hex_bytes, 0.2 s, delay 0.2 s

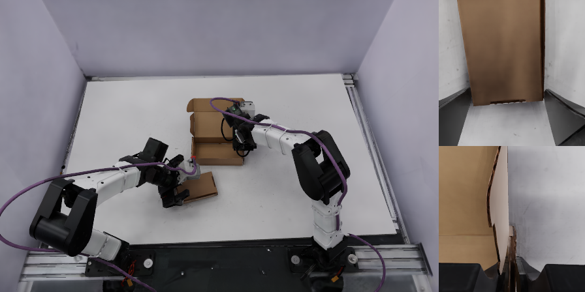R 70 928 564, 2 86 50, 100 -1 -1, 6. L -147 939 401, 59 80 10, 21 -3 -98, 89. Camera 969, -1 85 52, 100 1 0

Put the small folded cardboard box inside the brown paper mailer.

800800800800800800FFF8017F97FF8007F880B00A
